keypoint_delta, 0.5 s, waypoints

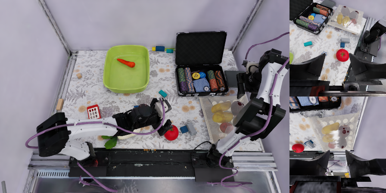R 467 751 443, -1 98 19, 100 1 -1, 59. L 88 789 344, 84 39 38, 44 -7 -90, 90. Camera 950, -2 86 51, 100 2 0

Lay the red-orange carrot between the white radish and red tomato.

R500500500495500500504501500 L460470603481507606387575506
